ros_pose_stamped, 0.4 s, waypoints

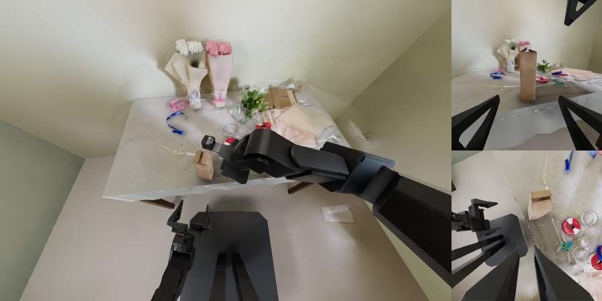R 369 25 264, 14 41 -90, 95 -32 0, 23. L 279 145 104, 98 -16 14, -16 -99 -1, 99. Base. Camera 218 25 630, 50 0 -86, 0 -100 0
right_pose: {position: {x: 0.3691, y: 0.0252, z: 0.2644}, orientation: {x: -0.791, y: -0.570, z: -0.182, w: 0.130}}
right_gripper: {position: 0.0228}
left_pose: {position: {x: 0.2788, y: 0.1449, z: 0.1043}, orientation: {x: 0.655, y: -0.053, z: 0.752, w: 0.057}}
left_gripper: {position: 0.0989}
base: {forward: 0.0000, left: 0.0000, turn_left: 0.000}

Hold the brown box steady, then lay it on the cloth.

right_pose: {position: {x: 0.3692, y: 0.0253, z: 0.2645}, orientation: {x: -0.791, y: -0.570, z: -0.183, w: 0.130}}
right_gripper: {position: 0.0242}
left_pose: {position: {x: 0.2789, y: 0.1451, z: 0.1043}, orientation: {x: 0.655, y: -0.053, z: 0.752, w: 0.057}}
base: {forward: 0.0202, left: 0.0025, turn_left: -0.005}
